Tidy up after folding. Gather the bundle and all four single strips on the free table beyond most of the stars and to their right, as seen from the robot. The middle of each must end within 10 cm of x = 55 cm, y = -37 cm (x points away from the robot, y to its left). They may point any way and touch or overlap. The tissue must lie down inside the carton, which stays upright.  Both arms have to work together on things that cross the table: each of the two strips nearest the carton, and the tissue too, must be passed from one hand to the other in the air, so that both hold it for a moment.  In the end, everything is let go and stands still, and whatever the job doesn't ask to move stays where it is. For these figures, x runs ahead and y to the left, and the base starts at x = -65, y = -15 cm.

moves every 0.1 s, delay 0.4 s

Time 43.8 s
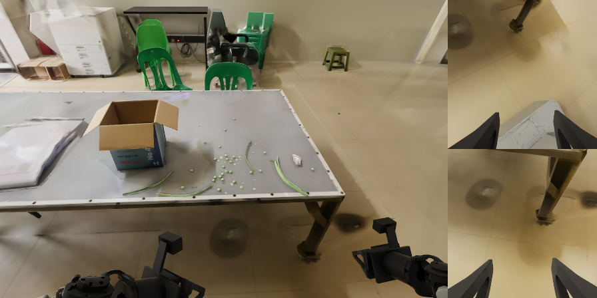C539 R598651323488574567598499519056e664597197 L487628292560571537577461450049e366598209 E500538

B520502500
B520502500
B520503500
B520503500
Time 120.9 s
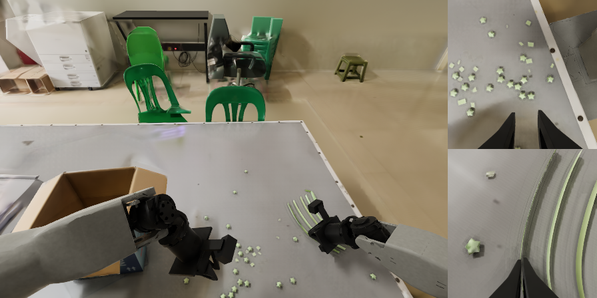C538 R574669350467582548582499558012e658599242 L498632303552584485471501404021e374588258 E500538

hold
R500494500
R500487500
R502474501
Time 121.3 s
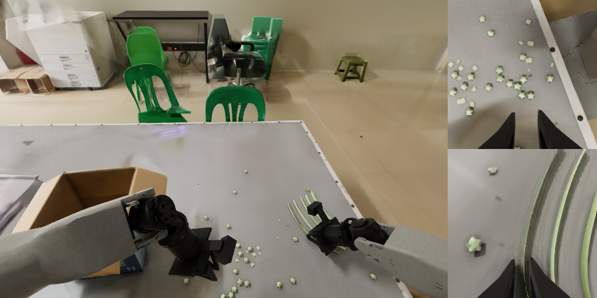C538 R573670349467582547581499558014e658598242 L497632303552584485471501404021e374588258 E500538

R501464500
R502461500
R504466499
R503475496e509481501
R503481497e508482502
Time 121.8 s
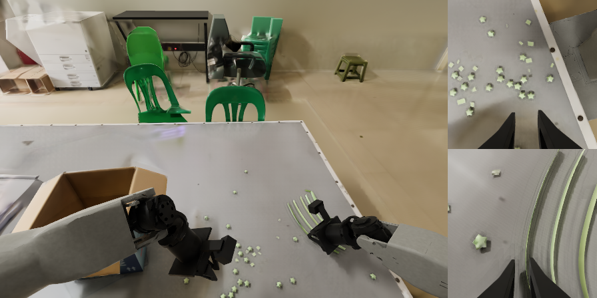C538 R573664348467582546582501558014e659596242 L497632303552584485471501404021e374588258 E500538

R503480500
R502488501
R501491499
R500492498
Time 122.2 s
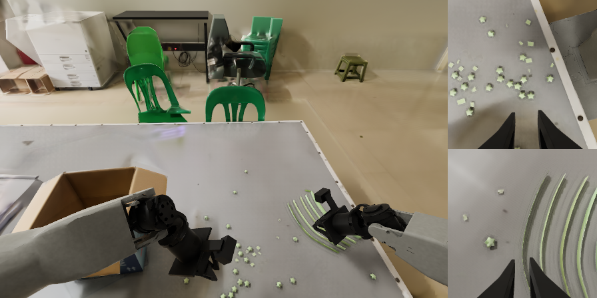C538 R574654348467582547582500558014e662591241 L497632303552584485471501404021e374588258 E500538

R500490498
R502489499e504487502
R502490499e505485503
R503486501
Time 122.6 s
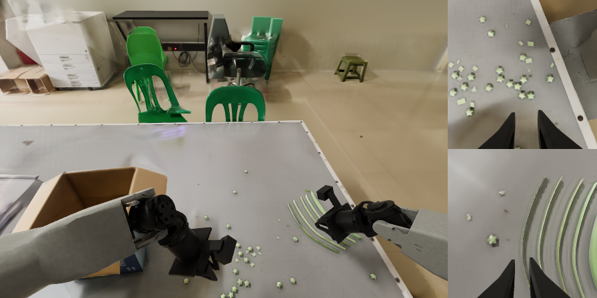C538 R575651347467582547582500558014e663588241 L497632303552584485471501404021e374588258 E500538

R501489502
R500495500 Le499495502
Le499495502
hold
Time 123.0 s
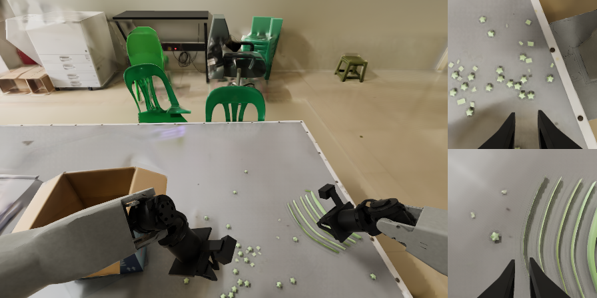C538 R575648346467582546582500558014e664584242 L497632303552584485471501404021e374588258 E500538

L500498502
hold
hold
hold
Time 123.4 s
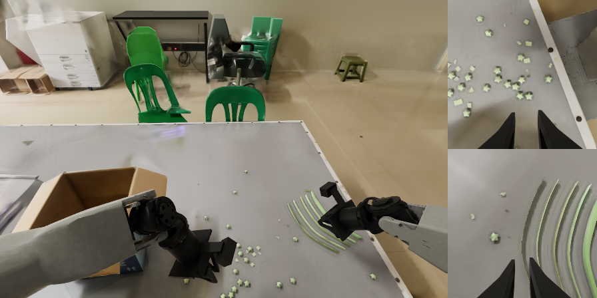C538 R575646347467582547582500558014e665583242 L497633302551584485471500404021e374587259 E500538

hold
hold
hold
hold
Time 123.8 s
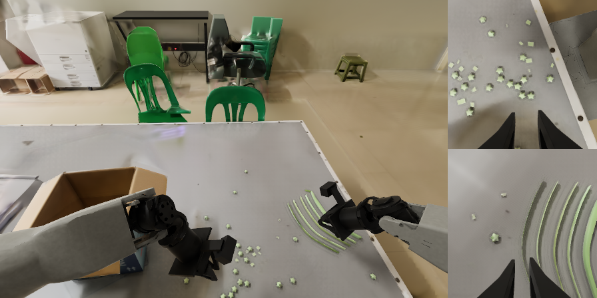C538 R575646347467582547582500558014e665583242 L497632303552584485471501404021e374587259 E500538

hold
hold
hold
hold
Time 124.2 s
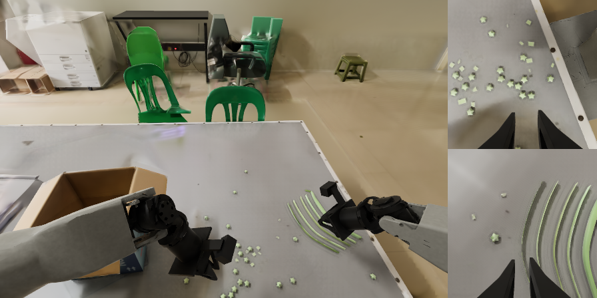C538 R575646347467582547582500558014e665583242 L497632303552584485471501404021e374587259 E500538

hold
hold
hold
hold
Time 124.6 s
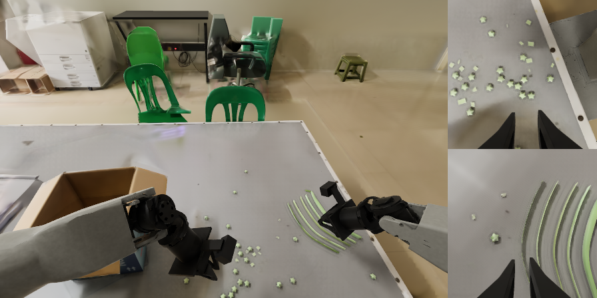C538 R575646347467582547582500558014e665583242 L497632303552584485471501404021e374587259 E500538

hold
hold
hold
hold
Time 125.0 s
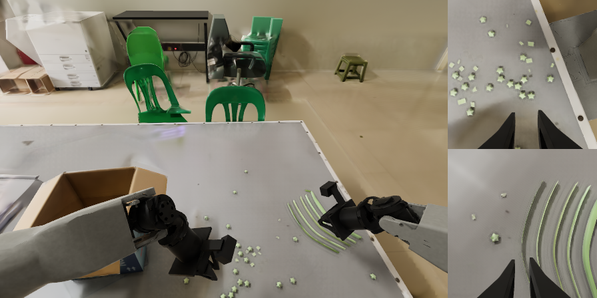C538 R575646347467582547582500558014e665583242 L497632303552584485471501404021e374587259 E500538

done
